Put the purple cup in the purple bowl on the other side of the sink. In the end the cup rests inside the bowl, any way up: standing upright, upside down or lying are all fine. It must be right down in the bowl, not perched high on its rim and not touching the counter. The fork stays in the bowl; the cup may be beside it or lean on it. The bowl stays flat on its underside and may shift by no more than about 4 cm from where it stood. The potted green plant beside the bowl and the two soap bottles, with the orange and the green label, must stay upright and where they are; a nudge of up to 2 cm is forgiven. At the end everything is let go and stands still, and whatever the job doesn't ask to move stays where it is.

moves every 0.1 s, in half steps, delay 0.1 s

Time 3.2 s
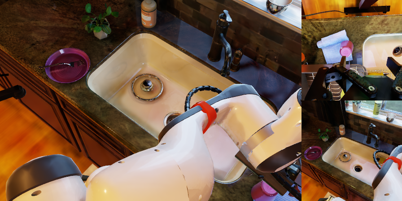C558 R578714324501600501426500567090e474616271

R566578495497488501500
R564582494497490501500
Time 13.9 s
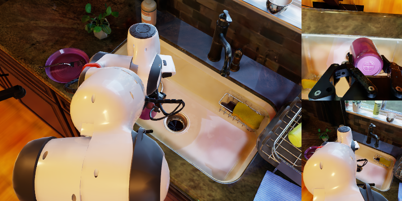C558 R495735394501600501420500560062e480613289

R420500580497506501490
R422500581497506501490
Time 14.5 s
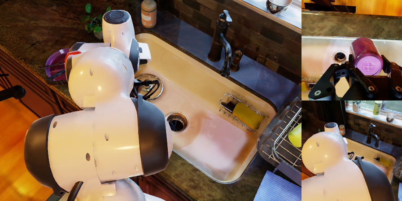C558 R475735408500600501421499561062e482613302

R423502582
R423502583
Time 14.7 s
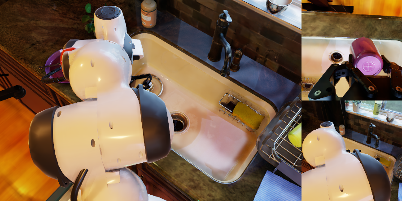C558 R469736413500600502421499561062e483614307

R423502582
R424502580496504498490
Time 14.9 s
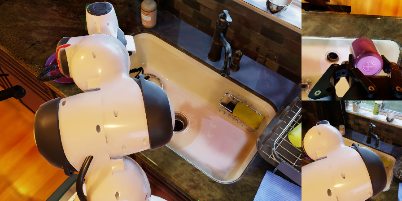C558 R465736416500600502421498561062e483615311

R422502579496504498490
R423500577495504498490
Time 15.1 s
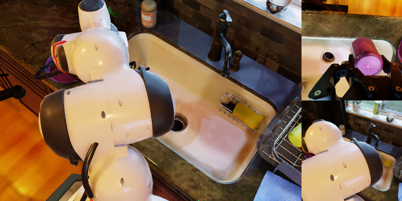C558 R457737422499600503420498561062e484616318

R427500572495506498490
R449498558493506497490
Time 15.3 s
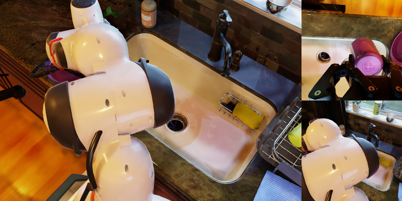C558 R451737426499600503420497560062e484618322

R459496552493506497490
R468496547494506495490
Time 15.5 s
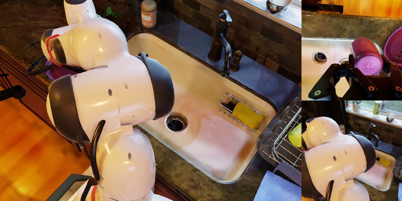C558 R448738429498600502420498561062e484620326

R469494543495506496490
R471492540495506496490
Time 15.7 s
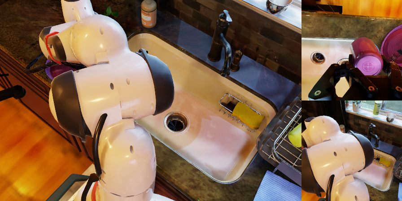C558 R445738431498600502420498561062e484621329

R478492534495506496490
R484492530495506496490
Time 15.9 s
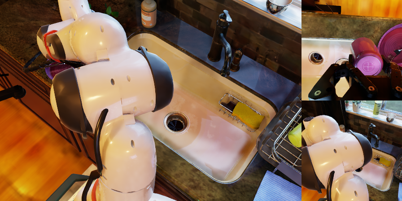C558 R443738432498600502421497561062e484622330

R488492527495506496490
R488492525496506494490
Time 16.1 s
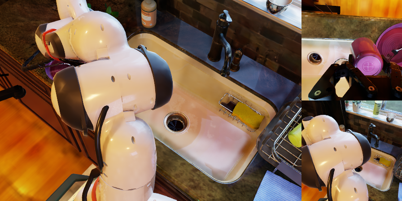C558 R442738433498600502421497561062e484622331

R488492525496506494490
R489492524496506494490
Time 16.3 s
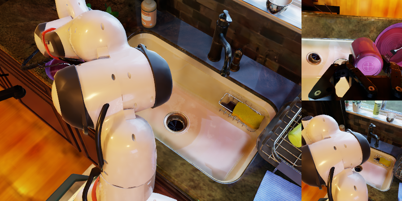C558 R441738434498600502421497561062e484623332

R495492522496506494490
R501492518496506494490
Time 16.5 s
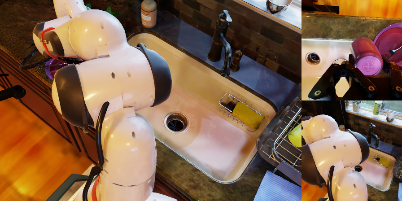C558 R440739435498600502421497561062e484624334

R504490515496506494490
R507490514496506494490
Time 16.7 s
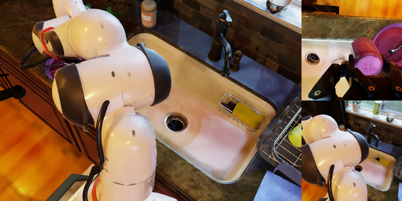C558 R439739435498600502421497561062e484624334

R508490512496506494490
R508490512496506494490
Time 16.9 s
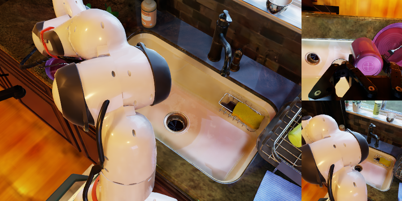C558 R440738436499600501421498561062e484624334

R504492511497504497490
R501494507
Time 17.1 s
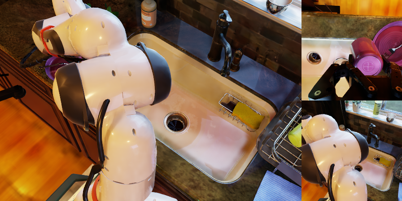C558 R440738436500600501422500562062e484624335

hold
hold
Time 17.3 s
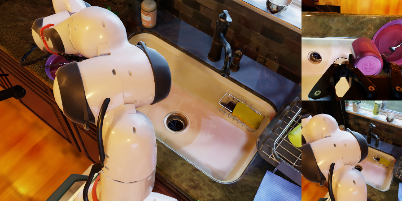C558 R440737437500600500422500563062e484625335

hold
hold
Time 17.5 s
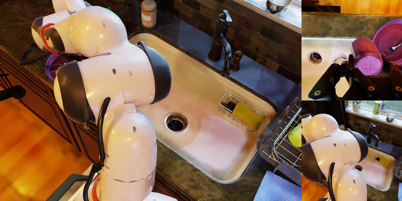C558 R440737437500600500422500563062e484625336

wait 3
R483502508
R466502517
R442504531
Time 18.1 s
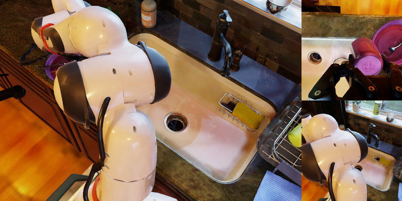C558 R439737438500600500422500563062e484625336

R423508540
R413510546
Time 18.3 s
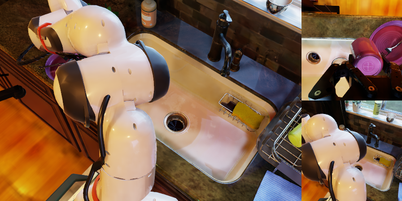C558 R434737439501600501422500562062e482627339

R409512551
R414528553
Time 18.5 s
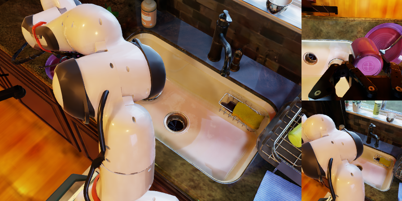C558 R426738442500600501422500562062e480631343

R418542555
R428552551
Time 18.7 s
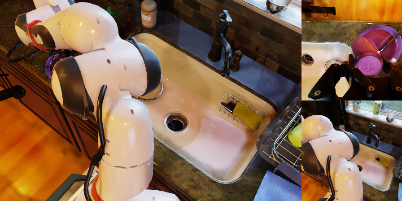C558 R422739445500600501422500562062e479633346

R449566540
R468568532
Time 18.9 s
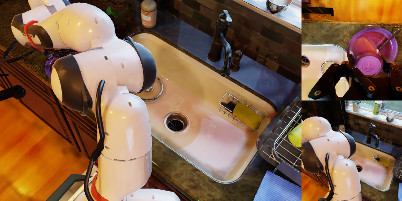C558 R416745447500600500422500562062e476639351

R483564523
R489554519
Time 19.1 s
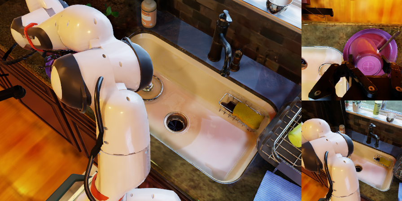C558 R416749448501600498422502563062e475641354

R492544518
R490536517
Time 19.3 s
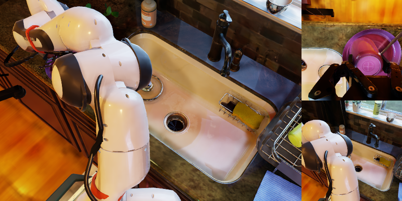C558 R416753448501600498422502563062e475643355

R491526516
R491522516
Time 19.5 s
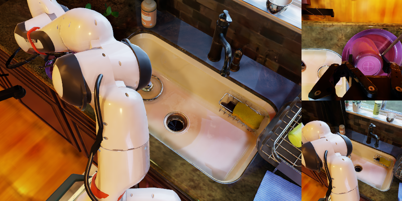C558 R416755448501600497422502563062e475644356

R491520516
R491522516
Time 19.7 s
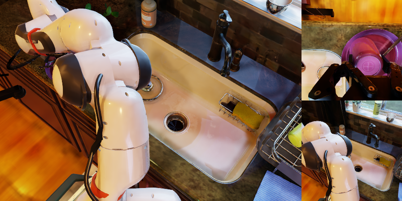C558 R416755448501600497422502563062e475644356

R491518516
R492518514
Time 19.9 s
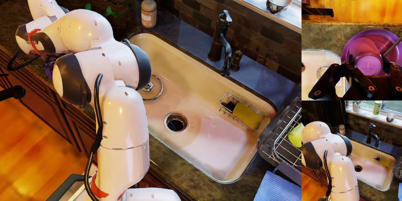C558 R416757448501600497422502563062e475645356

R492518514
R492514514
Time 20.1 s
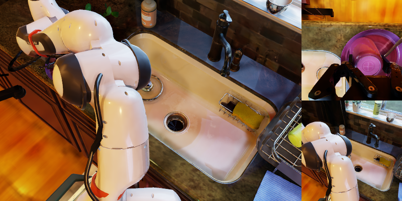C558 R416758448501600497422502563062e475645357

R492512514
R492508514
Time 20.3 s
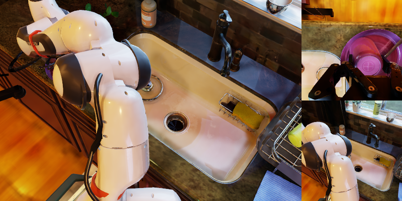C558 R416758448501600498422502563062e475645357

R492506514
R492506514
R492506514
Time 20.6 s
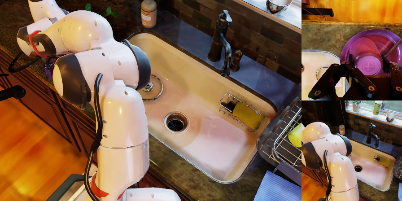C558 R416758449501600498422501563062e474646357

R491506509
R493504506
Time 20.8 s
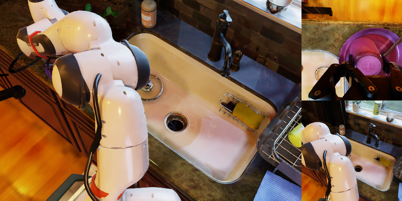C558 R415759450501600500422501563062e474646357

R497502503
hold
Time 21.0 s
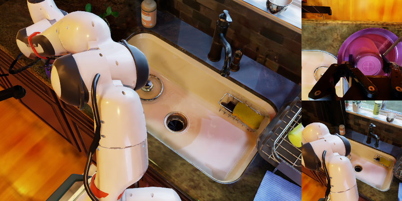C558 R414759450501600500422500562062e473646357

hold
hold
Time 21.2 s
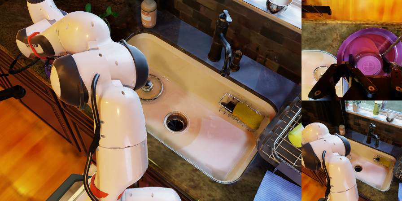C558 R414759450501600500422500563062e473646357

R501500498500500500528
R501500498500500500528
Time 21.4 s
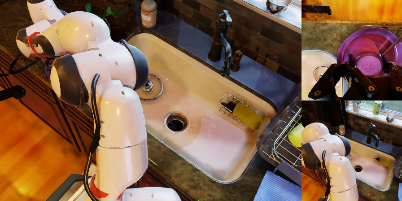C558 R415759450501600500422500563066e473646357

R501500498500500500528
R501500498500500500520
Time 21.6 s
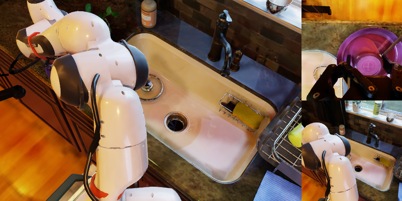C558 R415759450501600500422500563084e473646357

R501500498498500499510
hold
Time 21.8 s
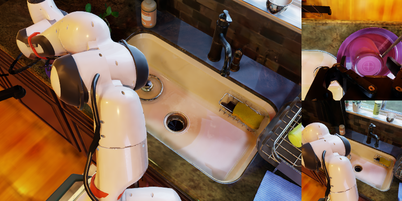C558 R415759450501600500422500563090e473646357

hold
hold
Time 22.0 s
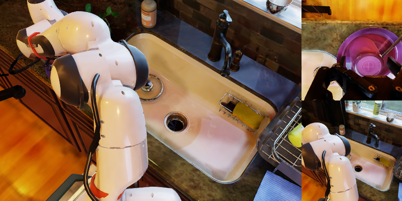C558 R415759450501600500422500563090e473646357

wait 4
R501470498
R501442498
R499402497
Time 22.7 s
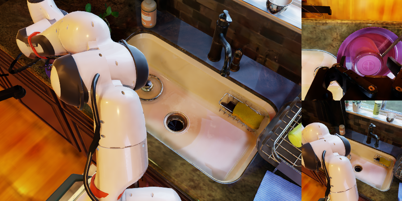C558 R415757451501600500422501563090e473646357

R499368493
R500354487
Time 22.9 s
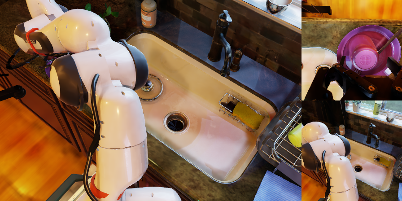C558 R414751452501600500423501564090e473644355

R503356484
R504400482
